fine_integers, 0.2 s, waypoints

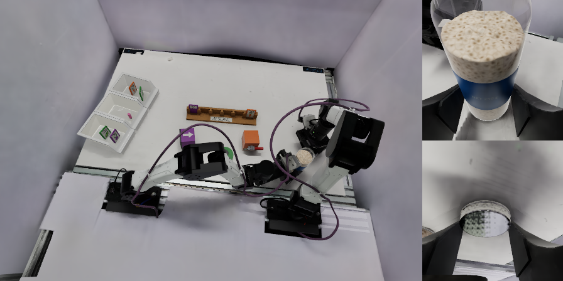R 262 -401 13, 0 0 -100, 43 -90 0, 58. L 179 -317 45, 47 -88 -2, -88 -47 -1, 59. Camera -198 5 891, 47 3 -88, 11 -99 2
26194,-40070,1258,30609,6898,-41,5775,17941,-31681,4539,15816,-9555,15513,5900

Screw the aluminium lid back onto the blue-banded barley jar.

25550,-39981,4082,30713,6969,-404,1660,17940,-31682,4539,15816,-9556,15513,1880
